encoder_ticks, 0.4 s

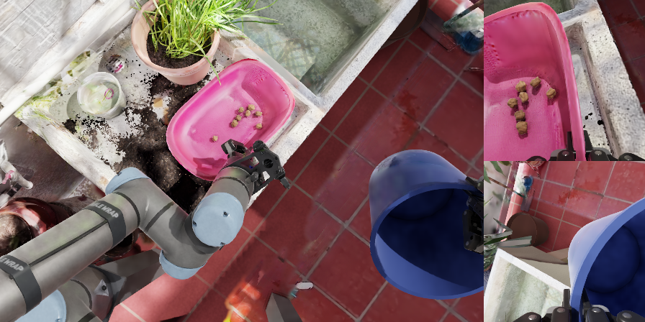R joints -67 -70 -101 -73 79 110, 482 -294 433, 46 0 -89, -89 -1 -46, 12. L joints -111 -97 -131 -10 102 17, 471 39 120, 55 0 -84, -48 -82 -32, 10. Camera 319 1 960, 15 6 -99, 36 -93 0
1290,1253,900,1213,2952,3302,12,782,943,553,1932,3207,2241,10

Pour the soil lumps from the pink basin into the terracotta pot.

1290,1253,900,1213,2952,3302,0,795,979,578,1834,3201,2276,0
